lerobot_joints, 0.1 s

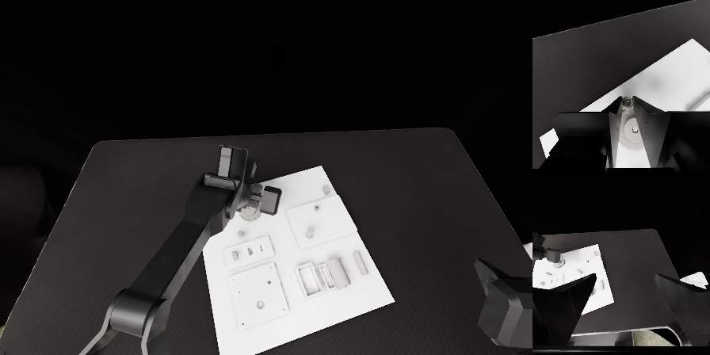R joints -1 70 74 -44 0 1, 351 -253 282, 76 0 -65, -2 -100 -2, 86. L joints -12 138 113 -28 2 3, 593 122 49, 58 -15 -80, -26 -97 -1, 12. Camera 273 48 605, 55 5 -84, 3 -100 -3
{"right_j1.pos": -0.8, "right_j2.pos": 69.8, "right_j3.pos": 73.7, "right_j4.pos": -44.4, "right_j5.pos": -0.4, "right_j6.pos": 1.3, "right_grip.pos": 100, "left_j1.pos": -11.6, "left_j2.pos": 138.0, "left_j3.pos": 113.1, "left_j4.pos": -28.3, "left_j5.pos": 1.8, "left_j6.pos": 2.8, "left_grip.pos": 14}

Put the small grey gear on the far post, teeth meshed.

{"right_j1.pos": -0.8, "right_j2.pos": 69.8, "right_j3.pos": 73.7, "right_j4.pos": -44.4, "right_j5.pos": -0.4, "right_j6.pos": 1.3, "right_grip.pos": 100, "left_j1.pos": -11.6, "left_j2.pos": 138.3, "left_j3.pos": 112.4, "left_j4.pos": -27.6, "left_j5.pos": 2.0, "left_j6.pos": 2.9, "left_grip.pos": 0}
